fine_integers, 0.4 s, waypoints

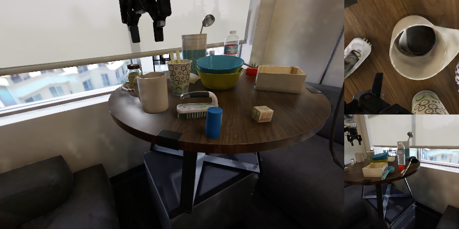R 566 311 180, -1 0 -100, 98 18 -1, 89. Camera 208 488 191, 73 -49 -47, -58 -81 -6
56595,31057,18050,-20024,-24112,128,8880

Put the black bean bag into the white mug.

56480,31025,18206,-20039,-24129,127,8880
